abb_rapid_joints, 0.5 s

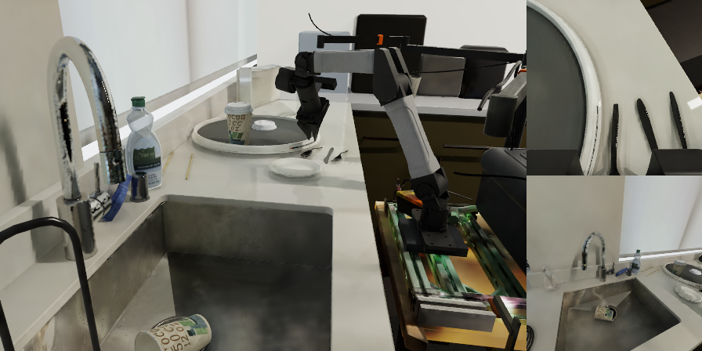R joints -31 120 115 -79 36 80, 325 -274 56, -22 -56 -80, -92 39 -2, 18. Camera 280 972 403, 15 -92 -36, -99 -16 1
MoveAbsJ [-31.4,119.6,115.4,-78.5,36.0,79.7], vmax, fine, tool0;
g_MoveTo 18.1;

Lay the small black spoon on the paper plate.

MoveAbsJ [-32.7,115.5,107.6,-69.4,33.6,79.0], vmax, fine, tool0;
g_MoveTo 18.4;
